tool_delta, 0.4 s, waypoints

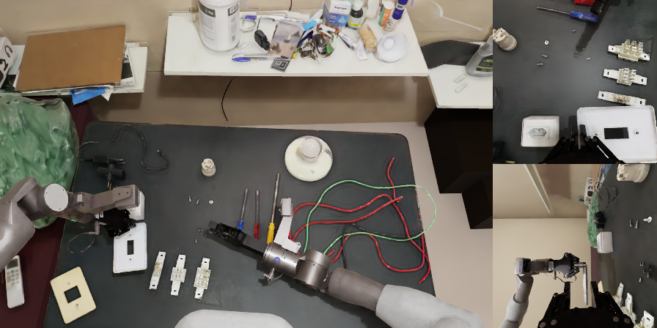R -74 1072 320, -92 0 40, 0 100 0, 31. L -283 1094 337, 50 86 5, 11 0 -99, 3. Camera 1198, 0 91 42, 100 0 0

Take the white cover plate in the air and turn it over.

R493501516500500500501 L545465500518500470497
